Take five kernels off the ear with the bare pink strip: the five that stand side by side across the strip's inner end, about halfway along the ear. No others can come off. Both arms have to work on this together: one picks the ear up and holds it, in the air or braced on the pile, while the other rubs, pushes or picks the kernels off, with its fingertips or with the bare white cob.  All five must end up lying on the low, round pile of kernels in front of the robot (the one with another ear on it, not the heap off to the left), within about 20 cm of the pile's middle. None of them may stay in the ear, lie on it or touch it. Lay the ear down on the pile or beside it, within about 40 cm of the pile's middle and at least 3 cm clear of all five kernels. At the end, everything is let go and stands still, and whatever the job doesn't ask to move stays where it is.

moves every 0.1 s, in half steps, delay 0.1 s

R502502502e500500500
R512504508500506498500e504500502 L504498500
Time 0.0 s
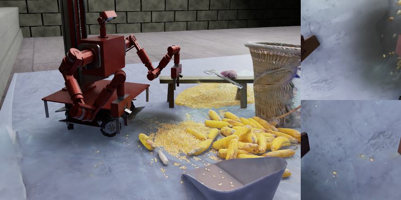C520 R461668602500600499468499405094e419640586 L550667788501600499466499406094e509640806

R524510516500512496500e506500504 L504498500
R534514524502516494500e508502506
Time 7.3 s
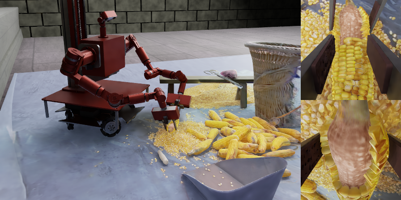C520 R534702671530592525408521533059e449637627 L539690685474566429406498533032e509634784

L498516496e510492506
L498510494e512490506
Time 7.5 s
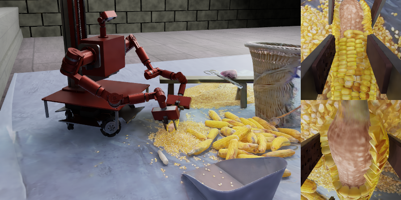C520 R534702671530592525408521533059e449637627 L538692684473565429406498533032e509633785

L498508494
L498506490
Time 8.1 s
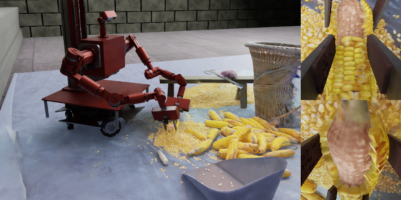C520 R534702670529592524408520533060e449637627 L537695681474565429405498533031e510631783

L496502488e510488498
L496500488
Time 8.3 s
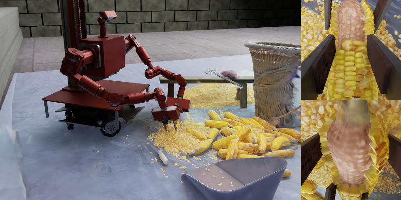C520 R534702670529592524408521533060e449637627 L537695680474565429406498533031e511630782

L498500488
L498498490
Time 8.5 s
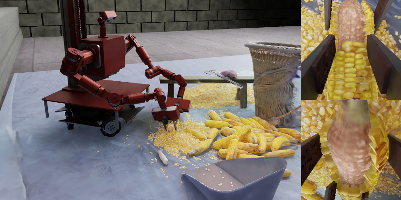C520 R534703670529593524408521533060e449637627 L537695679474566429406498533031e511629781

L498496492
L500490496
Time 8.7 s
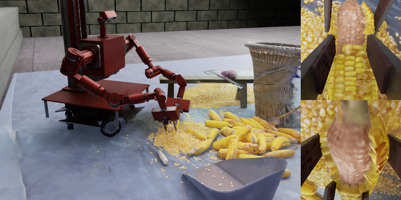C520 R534703670529593524408521533060e449637627 L537695679474566429406498533031e511629780

L502484500e512496516
L506478514500500500488e518500532
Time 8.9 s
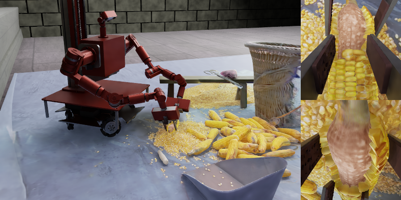C520 R534702671530592525408521533060e449637627 L536693677473565429406498534031e512629782

L510476528502500500488
L510486532500500500484
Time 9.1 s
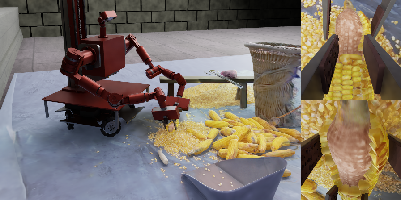C520 R534702671530592525408521533060e449637627 L537690680474565429406498533021e513629785

L510498532500500500488
L506512520
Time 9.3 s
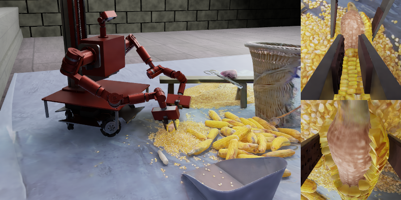C520 R534702671530592525408521533060e449637627 L539689683474566429406499533010e514630788

L502520506
L498516496
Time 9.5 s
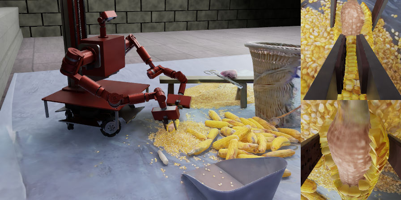C520 R534702671530592525408521533060e449637627 L539691685474566429406498533009e514630788

L498508492
L498506490
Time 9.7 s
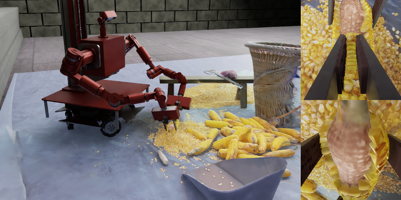C520 R534702670529592524408521533060e449637627 L539692684474566429406498533009e514630787

L496506488
L494506488
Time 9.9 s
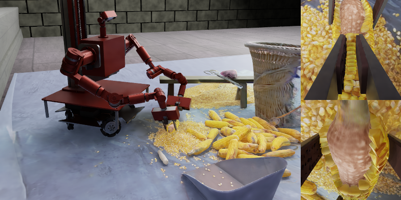C520 R534702670529592524408520533060e449637627 L539693683474566429406498533009e514630786

L494508488e504492494
L496506488e506488494
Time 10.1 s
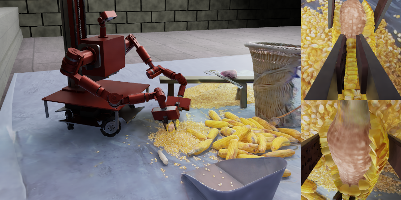C520 R534702670529593524408520533060e449637627 L538694681474566429406498533009e514629785

L496502488
L494502486
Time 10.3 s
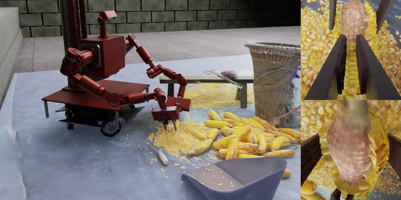C520 R534702670529593524408520533060e449637627 L538694680475566429405499533009e514628784

L494500484
L496490492
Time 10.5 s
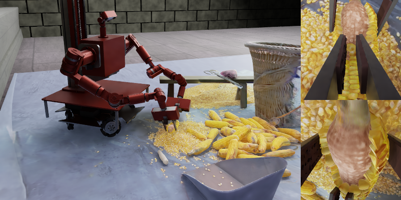C520 R534703670529593524408520533060e449637627 L538694678475566429405499533009e514627783

L500484500
L504474512500500500521
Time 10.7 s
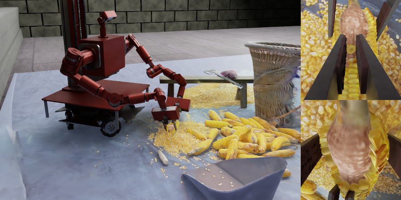C520 R534702671530592525408521533060e449637627 L537692678474565429406498533009e514627783

L508466522500500500521
L510472528500500500524
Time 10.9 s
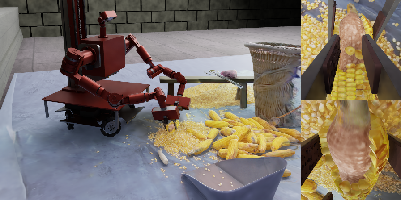C520 R534702671530592525408521533060e449637627 L537688679474565429406498533030e515628786

L510478530500500500516e518498540
L506490518500500500505e514496526
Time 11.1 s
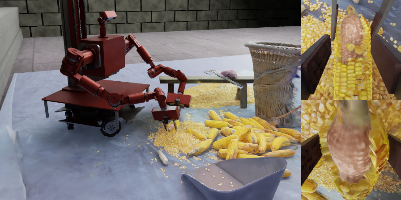C520 R534702671530592525408521533060e449637627 L538686683474565429406498533046e517628790

L504498506
hold
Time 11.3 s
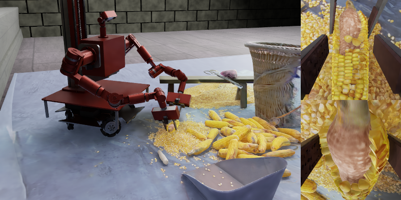C520 R534702671530592525408521533060e449637627 L538687684474565429406498533046e517628792

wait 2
L502488512502500500508
L504476526502500498508
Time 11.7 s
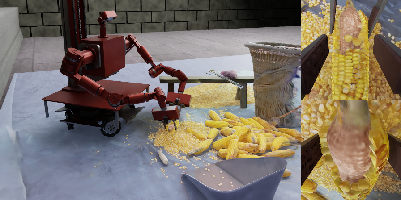C520 R534702671530592525408521533059e449637627 L538685684473565429406497533051e518628793

R498500502504506502490 L510458546504500496521
R498498504508512506490 L512444560506500496518
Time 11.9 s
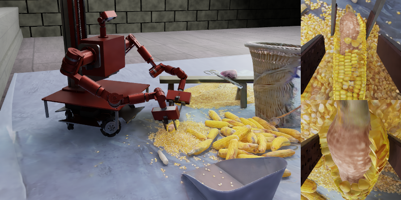C520 R534702671530592525409520535059e449637627 L539680688474566430406498533066e519627797

R496498508514522510490 L514442564506502496522
R496498510518530512490 L514444562504502498516
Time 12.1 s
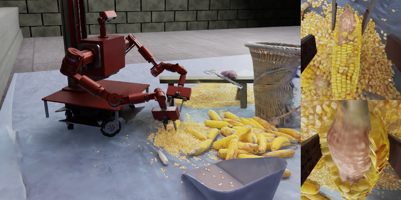C520 R534702671528592527411515543059e449638627 L540675695475568431406499534082e522626804

R494498512522534514490 L510458546504500498512
R494498512524536516490 L506472530502500498506
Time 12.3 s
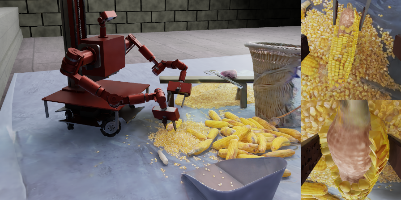C520 R533702673528591531417506555059e448638628 L542670701475570433406499533091e523624808

R496500514526534516490 L504488514
R498500514526534518490 L502498504
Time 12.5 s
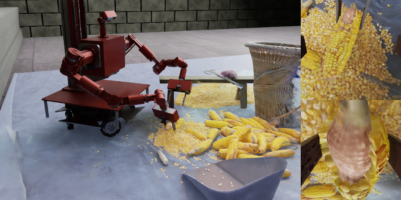C520 R533701674527589536425496566059e448639628 L542669702475570433406499534093e524623810

R498498514528534520490
R500498514528532520490
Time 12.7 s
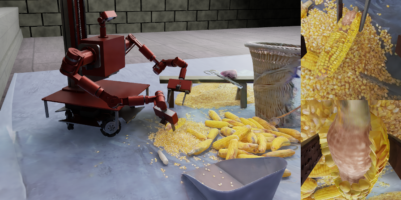C520 R533701676525587542435483574059e448639629 L542668702475570433406499534093e524623810

R502498514528532520490
R502498514528532520490
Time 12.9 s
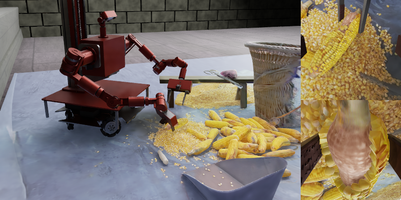C520 R533701677524585548447471579059e448639629 L542668702475570433406499534093e524623810

R502498514530530518490
R502498514532528516490
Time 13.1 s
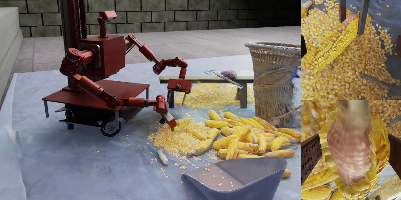C520 R533701679524581554458459581059e447639630 L542668702475570433406499534093e524623810

R502498512536526514490
R504498512538524512490e484514508
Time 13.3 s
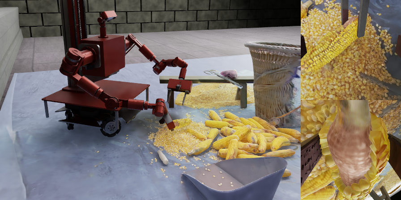C520 R533701681526574562469446578059e446640630 L542668702475570433406499534093e524623810

R506496510540524508490e484514508
R506496508542524508490
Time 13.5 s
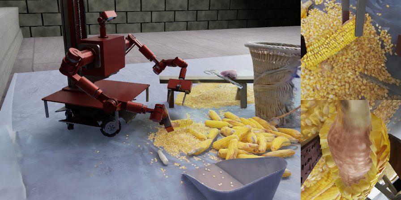C520 R534700681530566569477434572059e445641630 L542668702475570433406499534093e524623810

R506496510542522508490
R508496510540522508490
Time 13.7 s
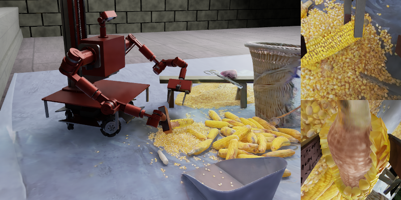C520 R534700683533555576485423562059e443642630 L542668702475570433406499534093e524623810

R506496508538520506490
R504496508534518506490
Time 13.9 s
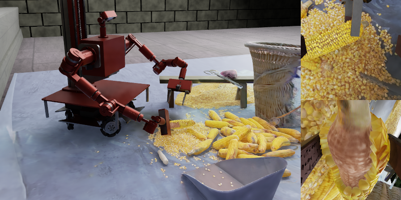C520 R536700683539545580492415552059e443643630 L542668702475570433406499534093e524623810

R504496506524514504490
R504498504516508502490
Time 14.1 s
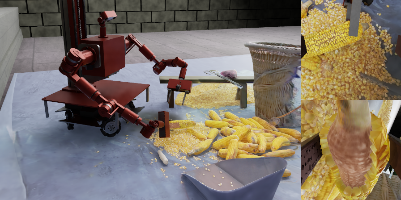C520 R536700683543538582497410544059e442643630 L542668702475570433406499534093e524623810

R500500502508504500490
hold
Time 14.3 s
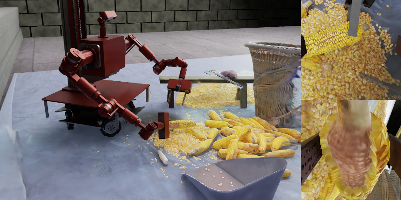C520 R536700684544536582498409541059e442643630 L542668702475570433406499534093e524623810

hold
hold
